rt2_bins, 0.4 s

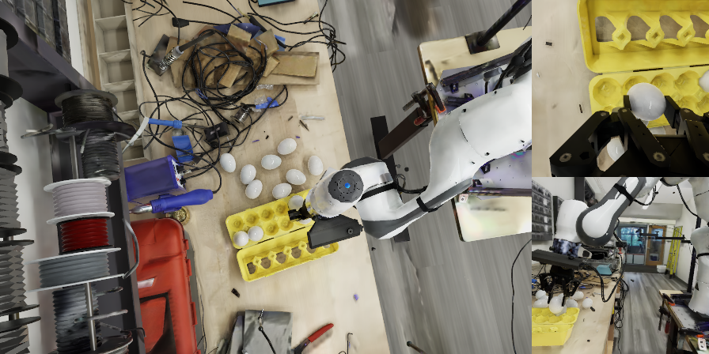R 622 166 99, 17 9 -98, 98 8 18, 44. Camera 749 219 1263, -3 -15 -99, -99 17 0

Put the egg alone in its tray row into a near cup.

0 129 128 105 128 128 128 168
